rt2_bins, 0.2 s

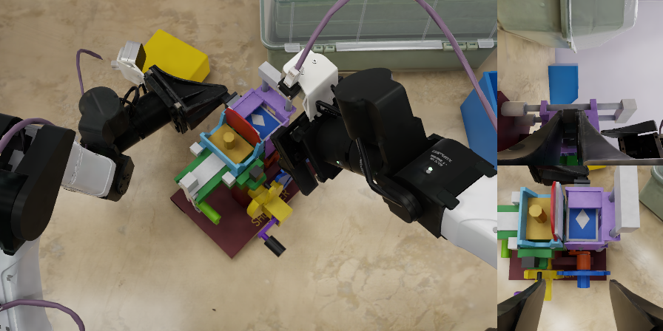R 300 -61 187, 54 57 -62, 71 -70 -2, 69. L 424 59 115, 61 -79 -2, 3 -1 100, 16. Camera 1 1 849, 38 1 -93, 0 -100 -1

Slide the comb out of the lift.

0 128 128 128 128 128 128 56 128 128 128 128 128 128 226
